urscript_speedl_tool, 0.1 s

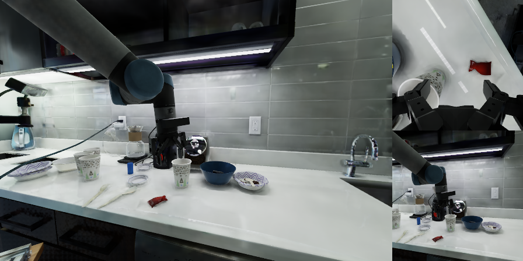R -95 158 497, 8 99 6, -76 10 -65, 80. Camera 310, 0 10 100, 100 0 0

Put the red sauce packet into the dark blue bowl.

speedl(in_tool([-0.006, 0.076, 0.143, -0.14, 0.01, 0.28]), a=5)
rq_move(16)
